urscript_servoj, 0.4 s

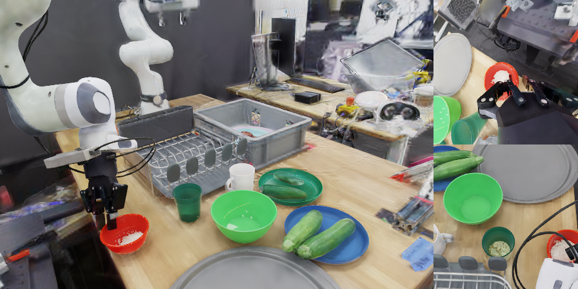R joints 14 18 7 -149 -35 138 22, 308 61 55, -22 -47 -85, -53 79 -30, 30. Camera 238 -529 493, 51 75 -42, 81 -58 -5
servoj([0.2456, 0.3182, 0.1190, -2.5955, -0.6095, 2.4030, 0.3805])
rq_move(162)

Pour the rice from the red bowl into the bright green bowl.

servoj([0.2421, 0.3379, 0.1084, -2.5944, -0.6266, 2.4307, 0.3905])
